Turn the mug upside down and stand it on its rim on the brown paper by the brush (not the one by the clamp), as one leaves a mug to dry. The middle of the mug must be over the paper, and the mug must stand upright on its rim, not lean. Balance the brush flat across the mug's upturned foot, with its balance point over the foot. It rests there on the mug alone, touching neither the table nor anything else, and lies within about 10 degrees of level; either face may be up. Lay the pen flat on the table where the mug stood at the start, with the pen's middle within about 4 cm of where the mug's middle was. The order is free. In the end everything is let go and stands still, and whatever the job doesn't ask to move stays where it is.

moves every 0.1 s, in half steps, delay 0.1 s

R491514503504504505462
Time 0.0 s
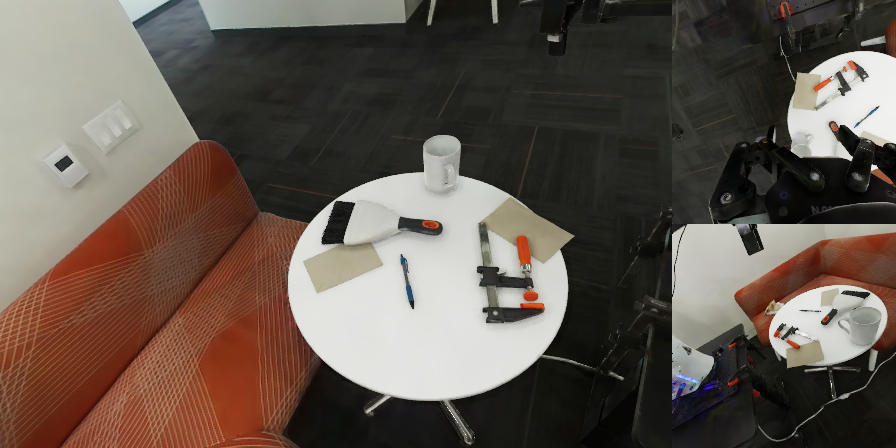C546 R579577400513599502426512434088e651475315

R479528506507508507462
R466552508514516514466
R453570509518522519475
R463556504514518514484
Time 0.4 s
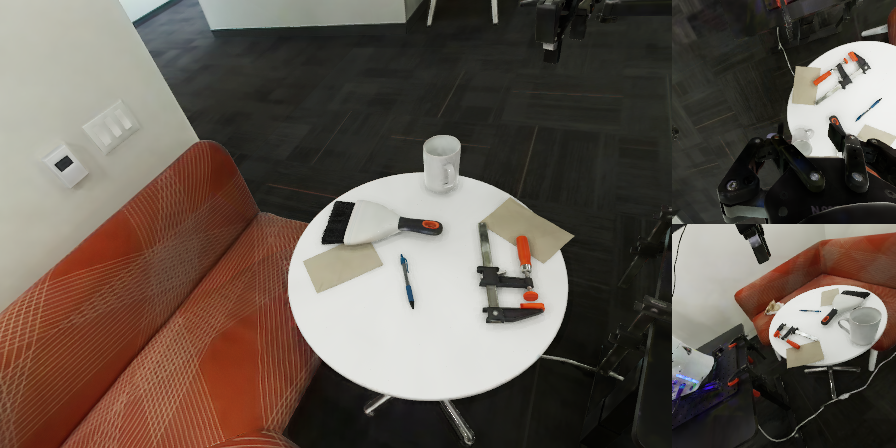C546 R577579401510599505424511436066e651475316

R462560506516520516493
R457562510519522518500
R458560513521522516500
R458568513523522516500
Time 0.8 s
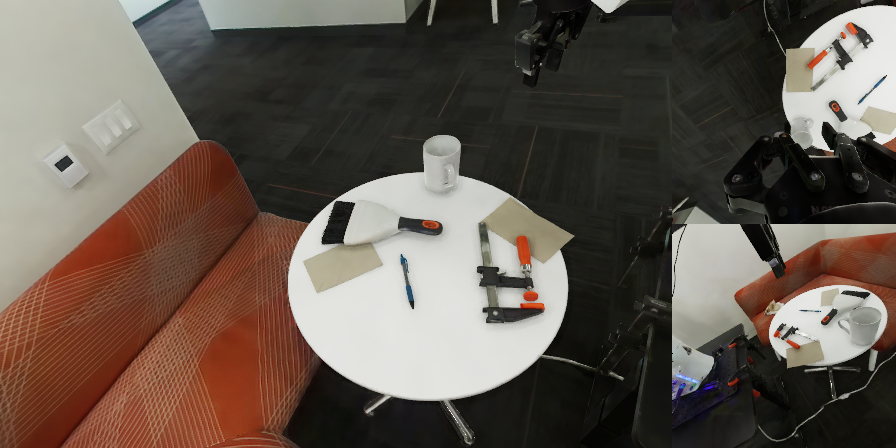C546 R570590402501599514416508446050e647475318

R454572515525524517500
R458568516523522516500
R456572516523522516500
R452574518523522516500
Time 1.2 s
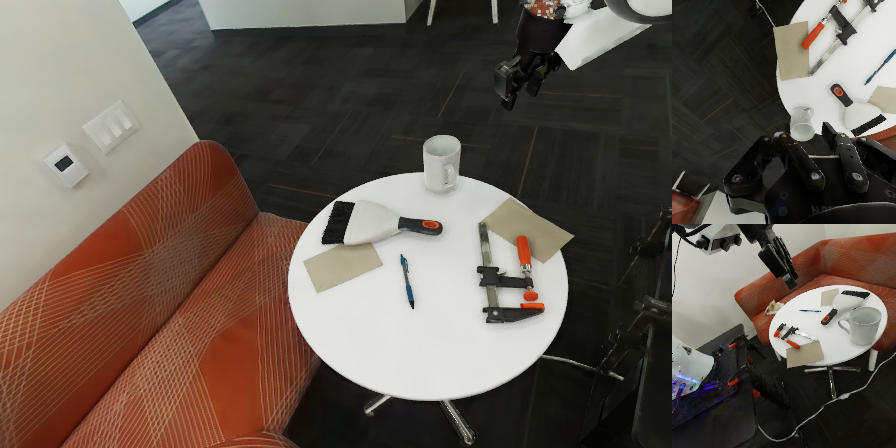C546 R563600404495597526411507456050e642476322

R453570517521522516500
R450576517521522516500
R451572520521522516500
R457554522517516514500
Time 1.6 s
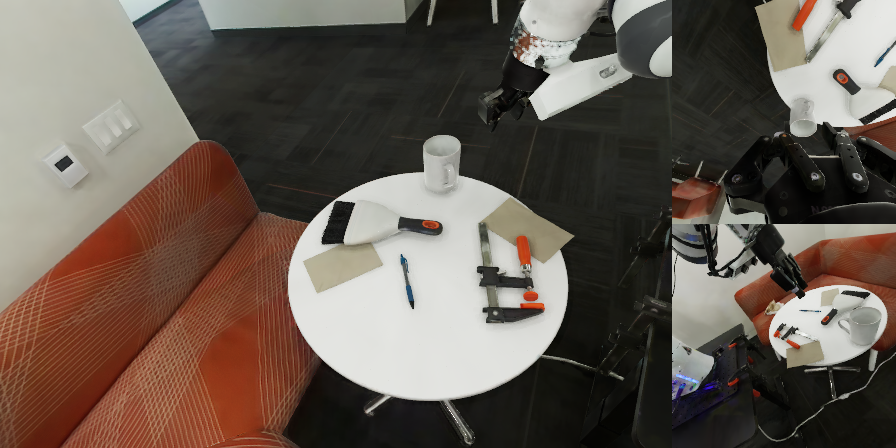C546 R558611405492592538406506466050e634478329

R451554527517516514500
R447562532518518512500
R441574535523518513500
R438584535524520511500
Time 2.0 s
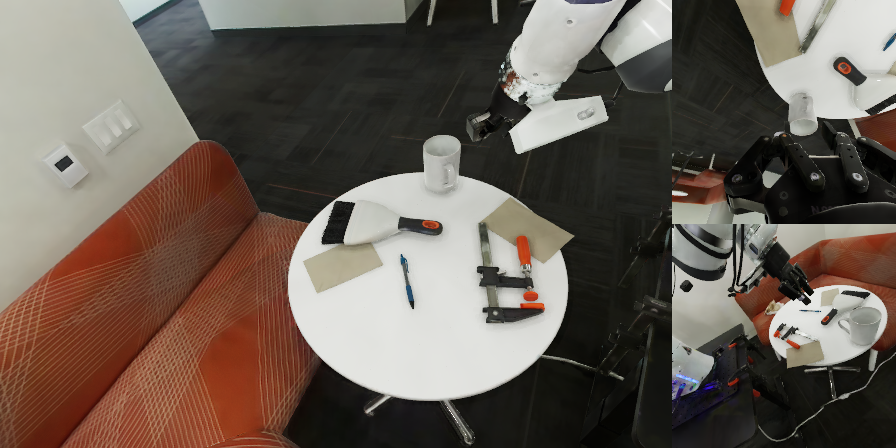C546 R553620406490588547404503474050e626482336

R440590539523518508500
R441590542523516508500
R445582543521514509500
R458558537516510506500
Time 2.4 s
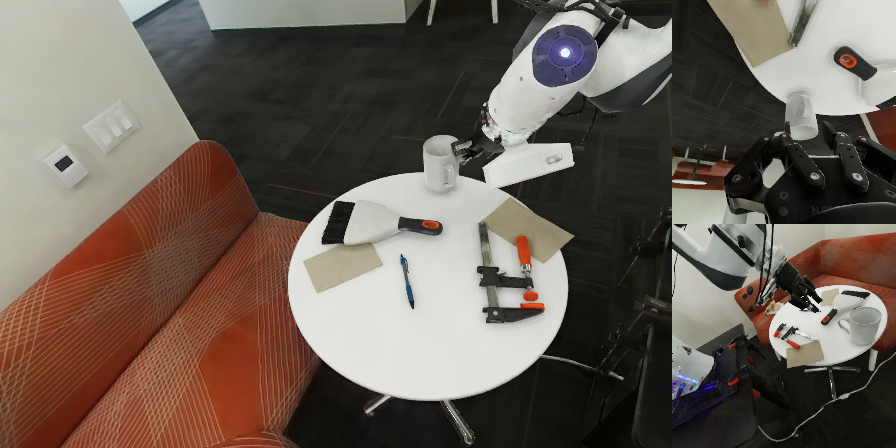C546 R548632409492582556402502482050e615489343

R464548536511508505500
R469538535511506505500
R473534533511504505500
R478532529511504502500
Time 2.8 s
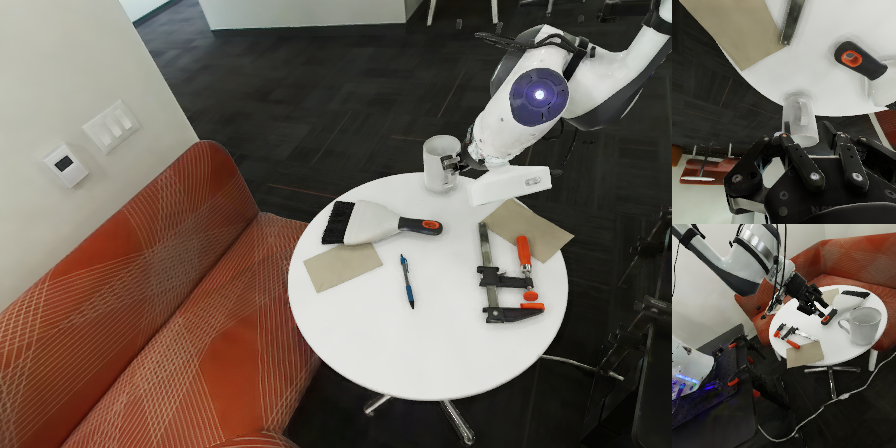C546 R544640412493580559401501486050e608495347

R479526524509502501500
R481520521508502503500
R481516521508500503500
R484516521508500503500
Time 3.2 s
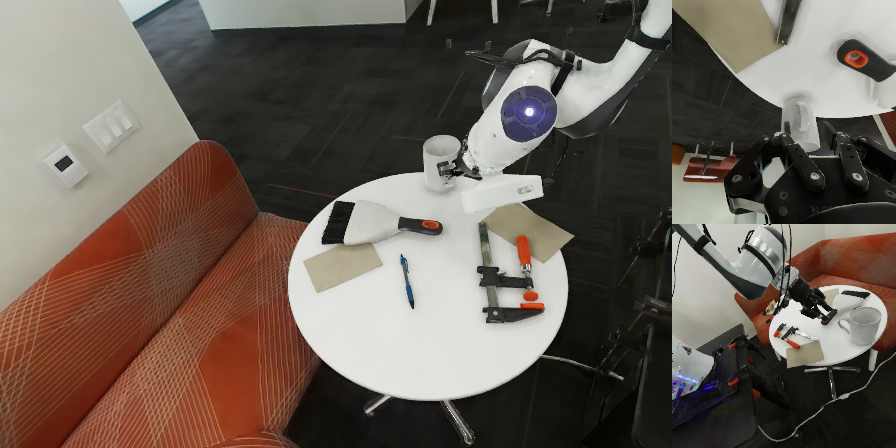C546 R543645414493579561401501488050e604499349

R486516522506500502500
R487516520506500502500
R488510518506500502500
R489504517506500502500
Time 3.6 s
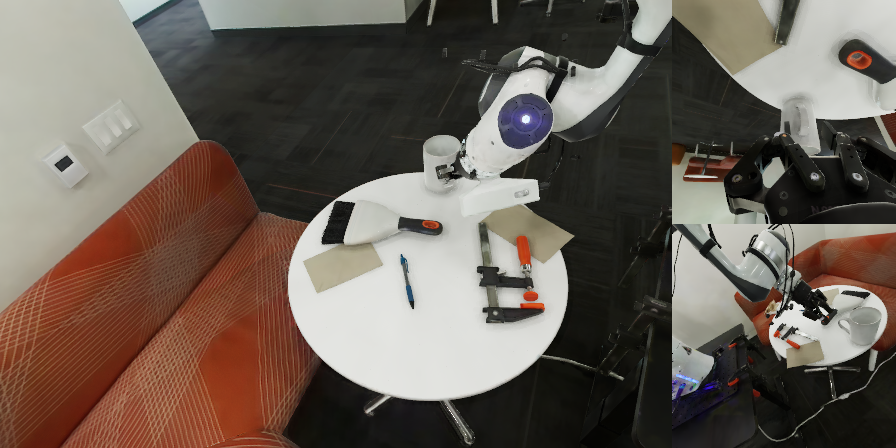C546 R542648415493578562401501488050e603501350

R488500514
R488498514
R488496514
R489496512
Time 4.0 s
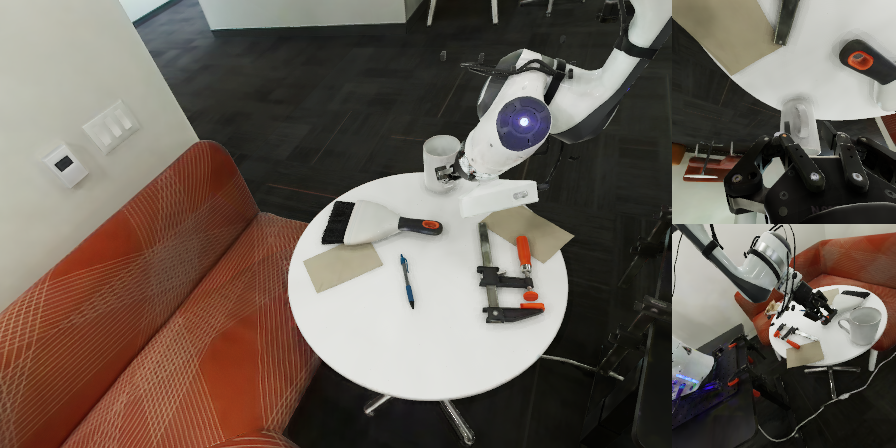C546 R542648415493578562401501488050e602502351

R491498511
R494500506
R498500503
hold
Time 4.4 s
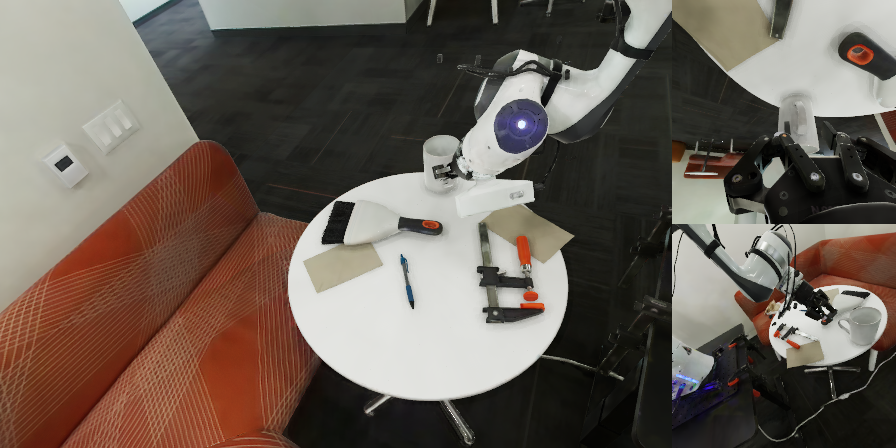C546 R541648417492577564401500488050e601502351

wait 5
R500508507
R499518516
R496534531
R495546540
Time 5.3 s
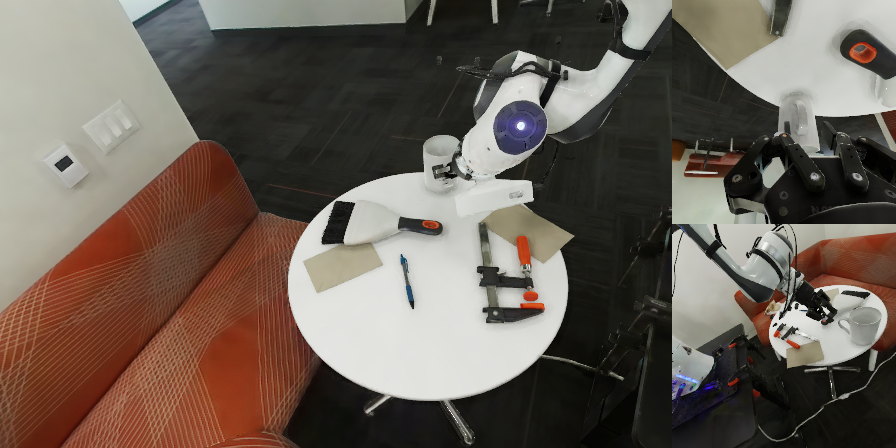C546 R541649418492576564401500488050e601503351

R494542534
R493544532
R493540529
R492538526
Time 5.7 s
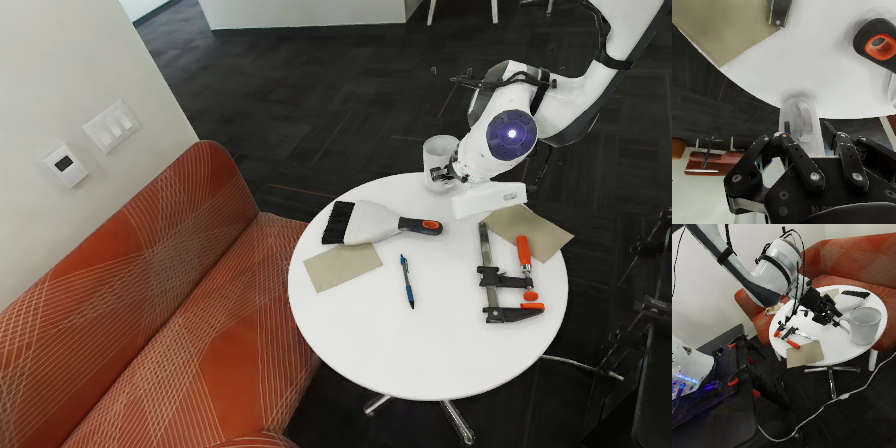C546 R541653422493576565401501488050e598508354

R494530520
R493526517493500503500
R494524516493500503500
R496522514493500503500
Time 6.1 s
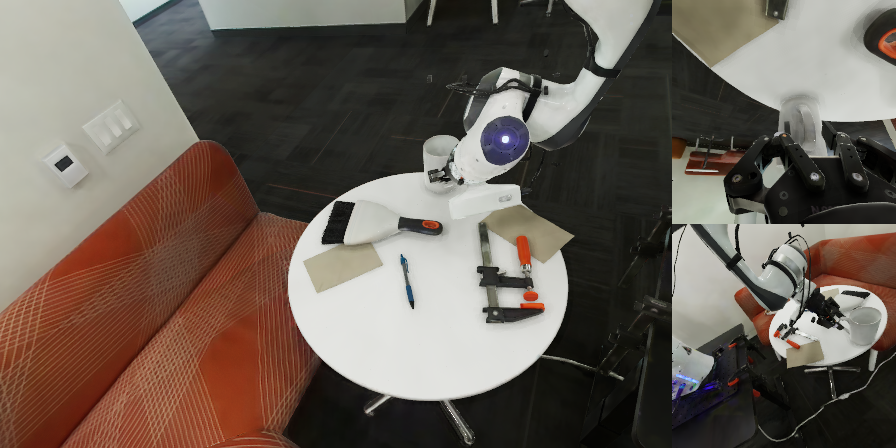C546 R540657426493575566401502488050e596512356

R497522512493500503500
R497520508493498503500
R497520508493498503500
R496520509493500503500
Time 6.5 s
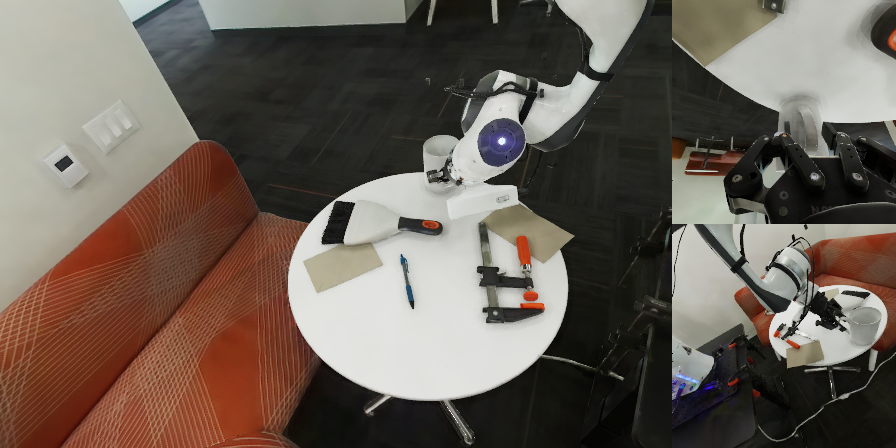C546 R540659428493575566401501488050e596514358

R497516508493500503500
R498512503493500503500e510510521
R497510501493500503500
R498508499493500503500
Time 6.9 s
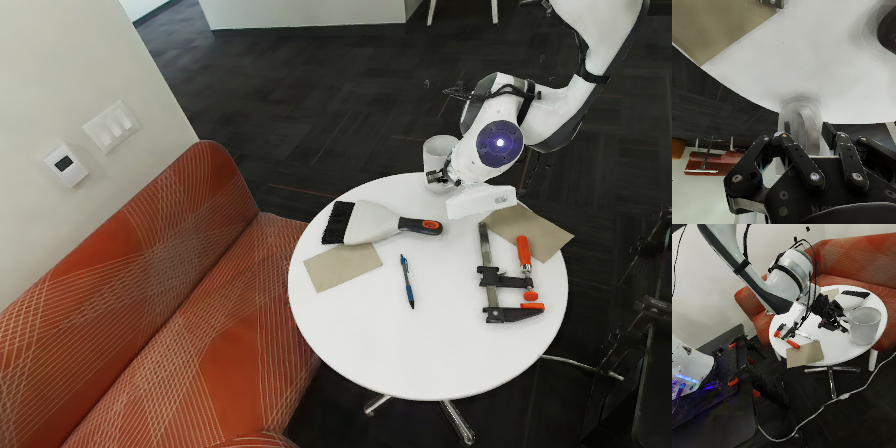C546 R540661429493575566401501488050e595515359

R498506499494500501500
R498506496494498501500
R498506496
R499504497
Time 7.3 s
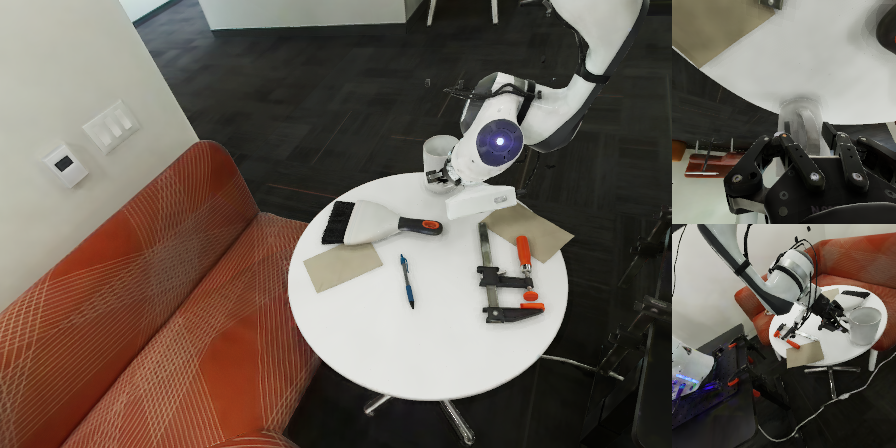C546 R540661429493576565401500489050e596516360

hold
hold
hold
hold
